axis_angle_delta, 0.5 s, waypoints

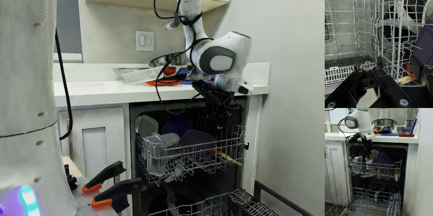R 617 160 -137, 9 32 -94, 24 91 33, 47. Camera 2 -328 93, 59 78 -20, 80 -60 0

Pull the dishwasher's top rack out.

position: 1.5 5.8 -10.3; rotation: -0.23 -0.31 -0.92 0.3; gripper: 4.8
